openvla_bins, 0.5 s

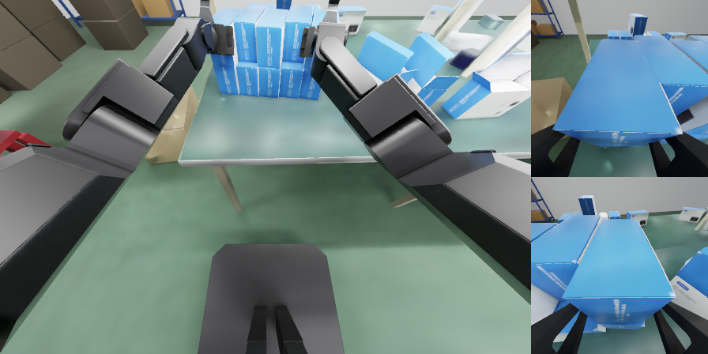R 183 -431 491, 18 -60 78, 98 17 -10, 82. L -152 -461 508, 17 -60 79, 98 15 -9, 82. Base. Camera 382, 0 -50 -87

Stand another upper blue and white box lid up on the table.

128 128 126 127 127 127 165 126 130 133 125 126 127 165 128 128 128
